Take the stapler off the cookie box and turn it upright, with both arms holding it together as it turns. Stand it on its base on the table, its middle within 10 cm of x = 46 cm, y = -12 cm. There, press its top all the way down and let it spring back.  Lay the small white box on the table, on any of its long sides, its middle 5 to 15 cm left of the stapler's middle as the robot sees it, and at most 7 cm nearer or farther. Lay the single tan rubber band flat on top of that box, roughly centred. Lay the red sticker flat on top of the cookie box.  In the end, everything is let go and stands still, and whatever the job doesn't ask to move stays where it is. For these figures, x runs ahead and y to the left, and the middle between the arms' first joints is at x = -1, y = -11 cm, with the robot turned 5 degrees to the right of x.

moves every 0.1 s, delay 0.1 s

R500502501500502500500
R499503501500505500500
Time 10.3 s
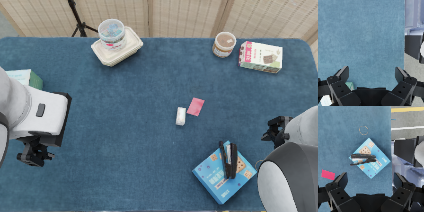C568 R564637267499600496489496401085e553548152 L441634281500600500491500400085e428549163

R499508503500510500500
R498512504500515500500
R497518505500521500500
R496524506500525500500
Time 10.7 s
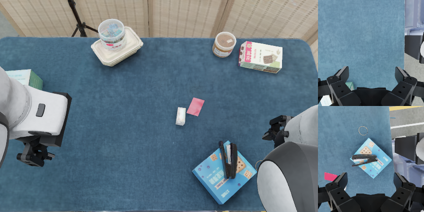C568 R564637268499600497480496402085e553548153 L441634281500600500491500400085e428549163

R496527506500528500500
R496528506500529500500
R496528505500529500500
R496527505500529500500
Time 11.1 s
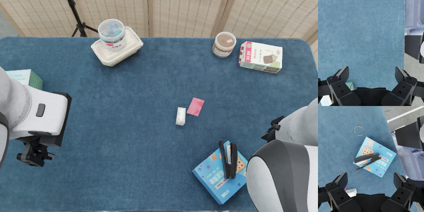C568 R563643270499600498456498410085e551547156 L441634281500600500491500400085e428549163

R496528505500529500500
R496529506500529500500
R496533506500529500495
R497536506500529500495
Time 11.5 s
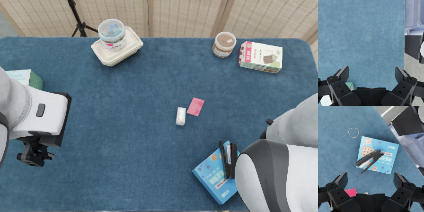C568 R562649271499600499435498424085e549546160 L441634281500600500491500400085e428549163

R497539505500529500494
R497541505499529500500
R496542505499530500500
R496543506499530501500
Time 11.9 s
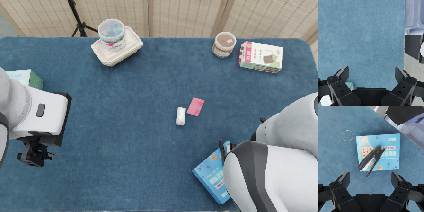C568 R561659274500600500415500448077e547544167 L441634281500600500491500400085e428549163

R496541505499528501495
R497538504499525501495
R497533504499521500500
R498524502499515500500
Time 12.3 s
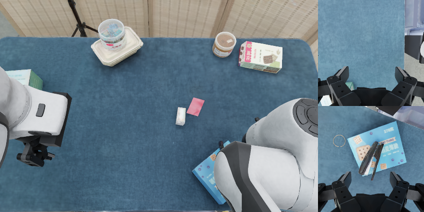C568 R560669276500600500404500471072e547542177 L441634281500600500491500400085e428549163

R498520502500512500500
R499517501500511501500
R499516501500511501500
R499516500500510501500
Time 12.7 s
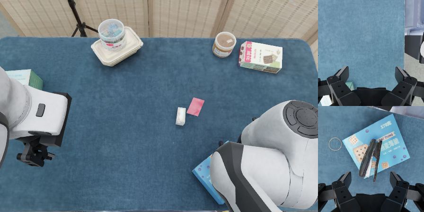C568 R559673277500600500402500481072e548541182 L441634281500600500491500400085e428549163

R498515500500509500500
R498516499500509500500
R498516499499509500500
R499514498499507500500
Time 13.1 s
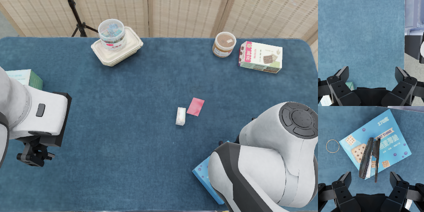C568 R559676277500600501400500490072e548541185 L441634281500600500491500400085e428549163

R500511498499505500500
R500508499
R500506499
R500505499
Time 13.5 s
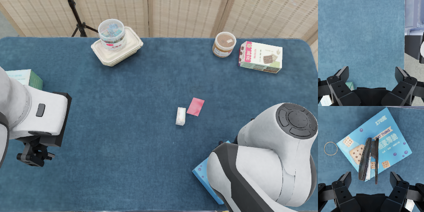C568 R559678277500600500400500494072e548541187 L441634281500600500491500400085e428549163

R500505499
R500505499
R500504499
R500503499
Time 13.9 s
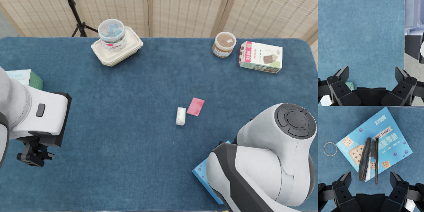C568 R559678277500600500400500495072e548541188 L441634281500600500491500400085e428549163

hold
hold
hold
hold
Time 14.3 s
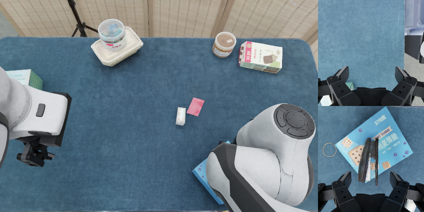C568 R559679277500600499400500496072e549541189 L441634281500600500491500400085e428549163

R501500493
R501502486
R502507474501499500500
R502509465
R501506469
R500510475
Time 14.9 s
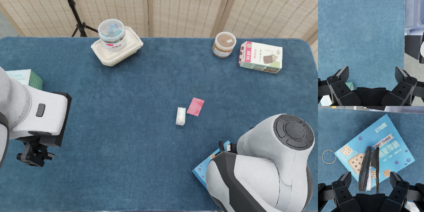C568 R559683271500600499400500497072e548541187 L441634281500600500491500400085e428549163

R500512484502497501500
R499515489502497501500
R499512493
R497513496
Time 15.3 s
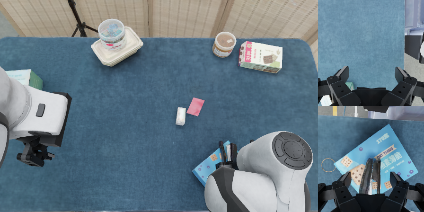C568 R560686266501600500400501496072e548541186 L441634281500600500491500400085e428549163

R497513499
R496513500
R497513500
R497513500
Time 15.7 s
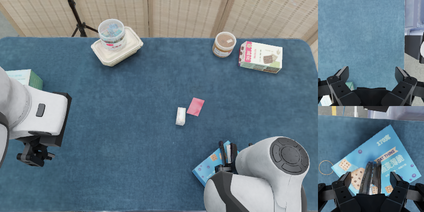C568 R560689265501600501400501496072e549541189 L441634281500600500491500400085e428549163

R498510500
R498510501
R499509501
R500507501499498501460
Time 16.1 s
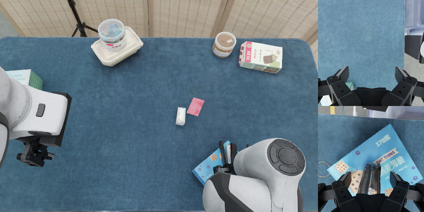C568 R559692265500600501400500496072e550541193 L441634281500600500491500400085e428549163

R500505501499498501460
R501503501499498500460
R501501502500498500460
R501500503500498500460
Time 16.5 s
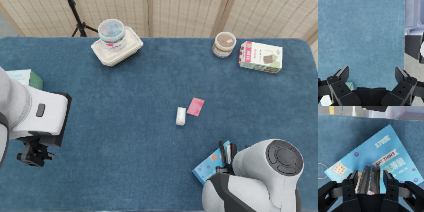C568 R559694264500600500400500496042e551541195 L441634281500600500491500400085e428549163

R501500503500498500463
R501501502499498500467
R501501502499498500467
R501501502499499500467
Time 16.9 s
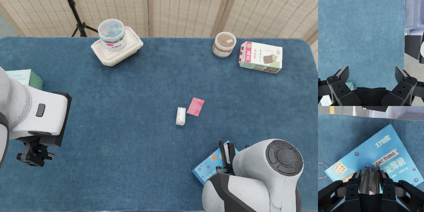C568 R559694265500600501400500495033e551541195 L441634281500600500491500400085e428549163

hold
hold
hold
hold
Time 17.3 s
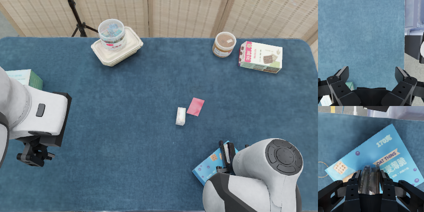C568 R559694265500600500400500494033e551541196 L441634281500600500491500400085e428549163

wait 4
R500496501 L501501501499499499500
R500491501 L502502501498498499500
R499480501500497501490 L504504503495496497500
R499469501500494501490 L506506505492494495500
R496459503500489500490 L509509507489492492500
R491453505501485500490 L511511508486491491500
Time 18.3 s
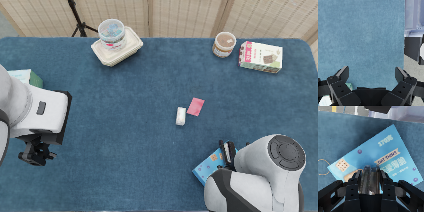C568 R560691265500600499401500490033e551541193 L442635281502600499493499400085e428548165

R484457508502481500490 L512511509484490490500
R479463510502478501490 L513511510483489490500
R476472511501476501490 L513511511483489490495
R474479512501475502490 L513511511483489490495
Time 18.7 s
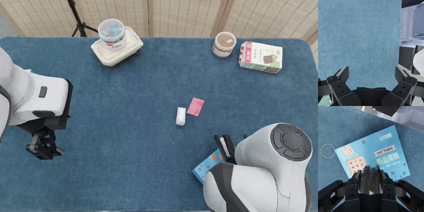C568 R558682269501600500404501473033e548541183 L444637283510599489500489401085e429545173

R473482514500474501490 L513511511483489491500
R473484515500474501490 L513510511483489491500
R473485516499473501490 L513510511483489490500
R473487517499473501490 L513509511483489490500
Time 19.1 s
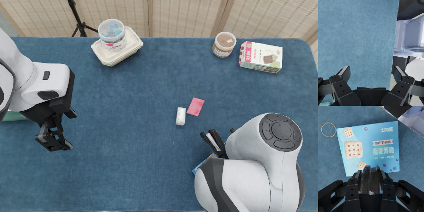C568 R550677274501600501416501446033e548541182 L448641285522595476509474404080e429542187

R473487517498473501490 L513509511483489490500
R473488518498474501490 L513509511483489490500
R473488518498474501490 L513509511483489490500
R473488518498473501490 L513509512483490490500
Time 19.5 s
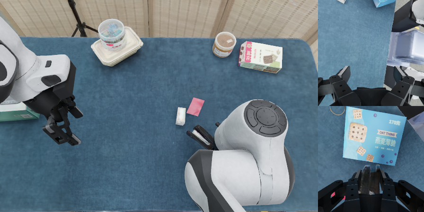C568 R544674280501600501434501425033e549541185 L451644288533588467516460410080e429541198

R473487517498473501490 L512509512483490490500
R473487517498473500490 L512509512484489490500
R473487518499473500490 L512509513484489490495
R473487518499473500490 L512509512484489490495
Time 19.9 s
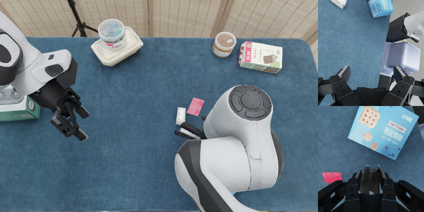C568 R537672285500600501457501410033e550541189 L455647290544580459520447418079e430541209

R473488517498474501490 L511509512483490490500
R473488517498474500490 L511509512483490490500
R473489517498473500490 L511509513483490490500
R473490517498473500490 L511509514484490490500
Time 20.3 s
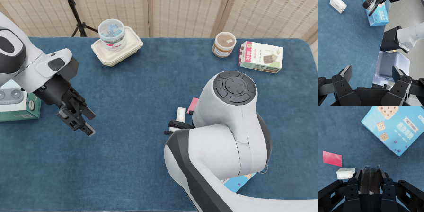C568 R531669290500600501479501402033e550541193 L458649292554571454522436427075e430543218

R473492516498473500490 L512509514484489490500
R474493515498473500490 L511508514484489490500
R474494515499473500490 L511508513484490490500
R474493515499473500490 L511508513484490490500
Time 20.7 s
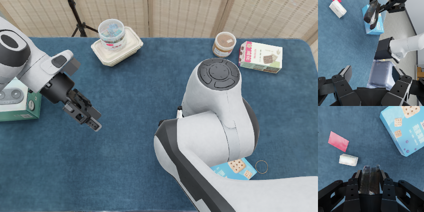C568 R524668297500600501510501400033e550542199 L461653295565558451523424440075e430547229

R473493515499473500490 L511508513484490489500
R473492515498473500490 L511508514484490489500
R472492516498473499490 L510509514484490489495
R472492516498473499490 L510509514484490490495
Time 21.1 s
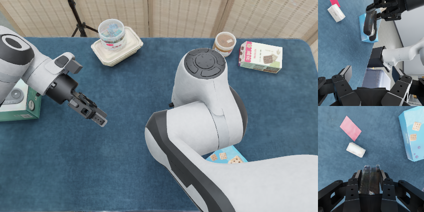C568 R519668302500600501536501407033e549543205 L465655297575545451521414453074e429550237

R471493516499473499490 L510509514484490490500
R471493515499473500490 L510508514484490489500
R472492515499473500490 L510508514484490489500
R472492514498473500490 L510508515484490489500
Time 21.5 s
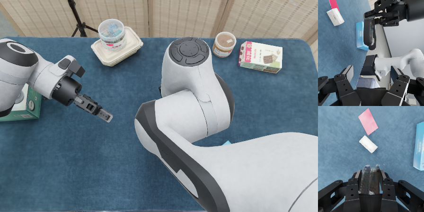C568 R513668307500600501560501420033e549545211 L468658300583532454517407467070e428555245

R472491515498473499490 L510508515484490489500
R471491515499473499490 L511508515484490489500
R472491514499474499490 L510507514485491489500
R474492512499477499490 L509506513487492490500
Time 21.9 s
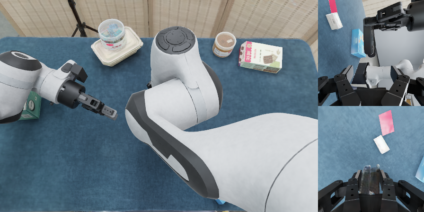C568 R507667313499600501579501439033e548546216 L471661302590519460512403481070e427560251

R477492509499480499490 L508505512489493491500
R482492505499487499490 L505502510492495493500
R484492503499489499490 L504501509493496494500
R486491502499490499490 L504500508493497495500
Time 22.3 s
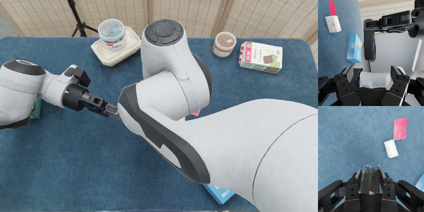C568 R503667316499600501589501454033e547548220 L473663304593511464507401490070e426564255

R485490502499490499490 L504499508493496494500
R485490502499490499490 L504500508493496494500
R485490501499490499490 L504501508493496494500
R485491501499491499490 L504501507493497494500
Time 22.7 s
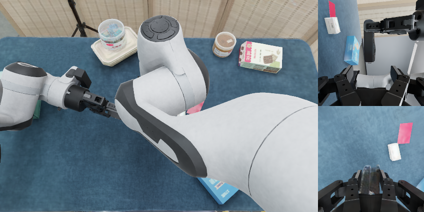C568 R501667318499600501592501462033e547549222 L474664305594507467505400494070e425565256

R487491499499494499490 L503500506495498495500
R489491497499496499490 L502499506496499496500
R491491496 L501498506497499497500
R492491495 L501497506497499497500
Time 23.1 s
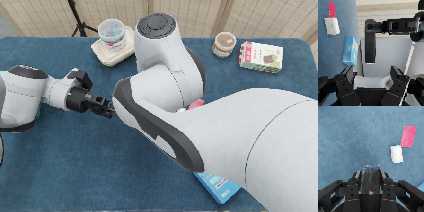C568 R499667319499600501595501468033e547550224 L475665306595503469503400498070e425567258

R492491495 L501497505497499497500
R492491495 L500498504498499497500
R493491495 L500500503
R495493496
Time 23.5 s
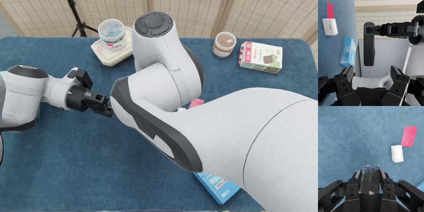C568 R498666319500600500595500469033e547550224 L475664307595501469501400500070e424567259

R499495497
R502497498
R503498498
R503498498
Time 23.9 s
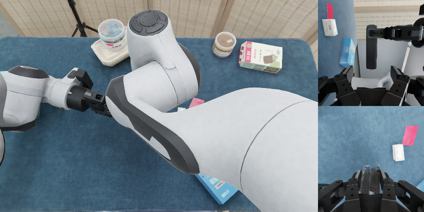C568 R497665319500600500596500470033e546550224 L475664307595500470500400500070e424568259

R502499498
R502500498
R502501498
R502502498
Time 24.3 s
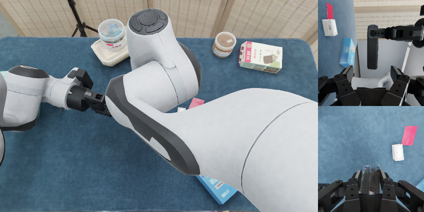C568 R497664319500600500595500470033e546550223 L475664307595500470500400500070e424568259

R502502498
hold
hold
hold
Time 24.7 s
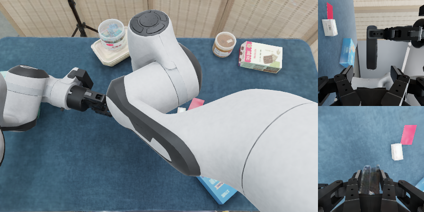C568 R497665318501600500595499469033e546550223 L475664307595500470500400500070e424568259

hold
hold
hold
hold
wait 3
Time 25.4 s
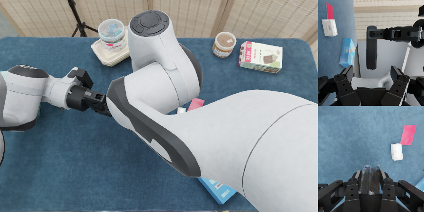C568 R497665318500600500595500469033e546549223 L475664307595500470500400500070e424568259

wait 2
L505501496
L510501493
L523501489
L533501486
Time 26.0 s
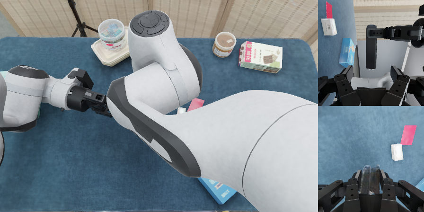C568 R497665318500600500595500469033e546549223 L476664307595499469499400501070e425568259

L530502489
L530503489
L526503491502498502500
L523503492502497502500
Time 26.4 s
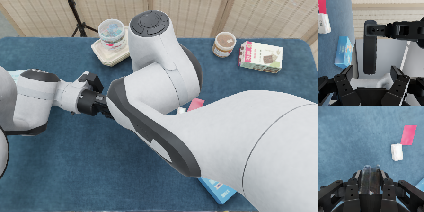C568 R497665318500600500595500469033e546549223 L483663303595498468499400502070e427566258

L521504493502498502500
L515504495502498501500
L513504496503498501500
L511504497503498501500
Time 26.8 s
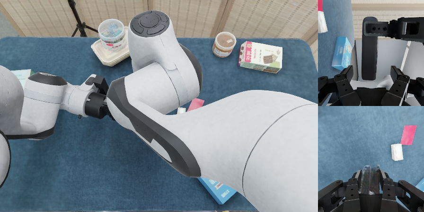C568 R497665318500600500595500469033e546549223 L489663301595498469499400503070e429565256

L512505497503499502500
L512504497503499502500
L512504498503499501500
L512504498503499501500
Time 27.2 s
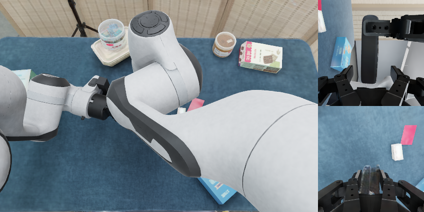C568 R497665318500600500595500469033e546549223 L492663300595498470499400503070e430564256

L511505498503499501500
L508505499503499501460
L506505499503499501460
L504505500503499501460
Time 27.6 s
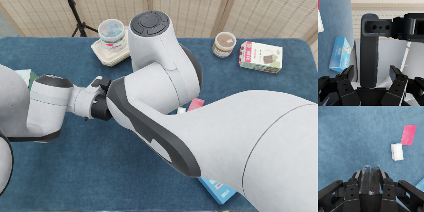C568 R497665318500600500595500469033e546549223 L494663299595498470499400503062e431564255

L503505500503499501460
L503505500503499501460
L503505500503499501460
L503501500503499500469
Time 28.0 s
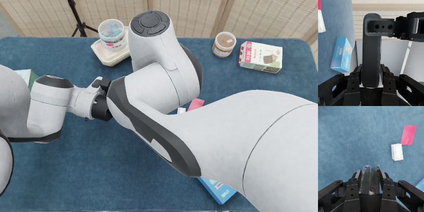C568 R497665318500600500595500469033e546549223 L494664299595499470500400502030e431564255

L503499500502500500473
L503499500502500500473
L503499500501500500473
R498500500 L502499500
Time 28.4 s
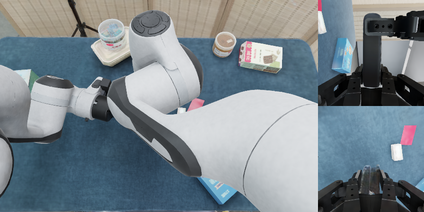C568 R498665318500600500595500469033e546549223 L494664299596500471500400501027e431563255

R498500500 L502499500
R498500500
R498500500
R498500500
R498500500
R498500500
R498500500
R498500500
R498500500
R498500500
R498500500
R497500500501500504490 L502500500501500503490
R497500500502500507490 L502500500502500507490
R497500500504500515490 L501501499504500515490
R497499498506500521490 L501501498505501521490
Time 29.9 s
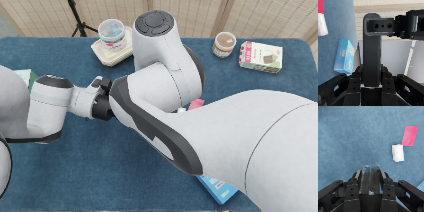C568 R498665319498600501595502470033e547549223 L494665300596502471502400499027e431563254

R498498496507501525490 L501500496505502525490
R498496494508501526490 L500498494505502527490
R497495492509501525490 L499497493505502527490
R496495492509501525490 L498497492505501527490
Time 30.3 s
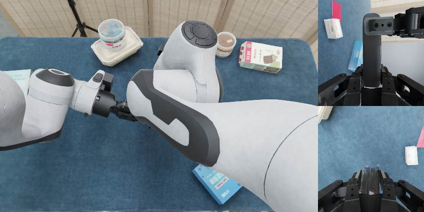C568 R498666320471596507591529471032e550548220 L495666301592529474527404490027e434554244

R495496492509501525490 L498498493505501527490
R495496493509501525490 L497499493505500527490
R495497494509500525490 L497499494505500527490
R495497495508500525490 L497499495505500527490
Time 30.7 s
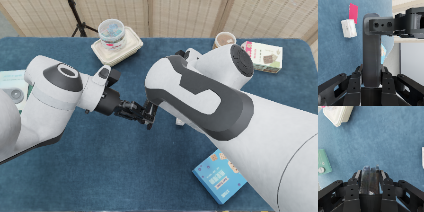C568 R498666320447583516579555474032e552547218 L494667301580555477552416481027e437548231

R495496495508499525490 L497499496504500527490
R494497496508498526490 L497499497505499527490
R494497497508498526490 L496500498505499528490
R493499497508497527490 L495502499505498528490
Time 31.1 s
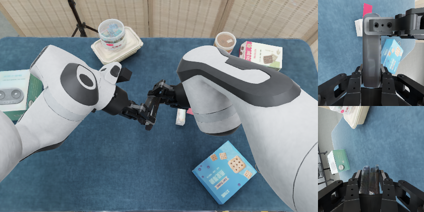C568 R498665319428566524562575478032e555547219 L494667300563575482571434475027e438544221

R492499498508497527490 L494502499506498529490
R493500499509497528490 L494503500506498529490
R493500499509498528490 L495503501507498529490
R494500500510498528490 L495503501507498528490
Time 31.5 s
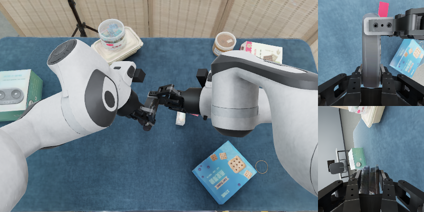C568 R497665319415546527543589484032e560549223 L493666300544589487584455472027e438543215

R495500500510499528490 L495504502507498528490
R495500500510499528490 L495504502507498528490
R495500501509499525490 L495504503507498525490
R496500503508499521490 L496503505506498521490
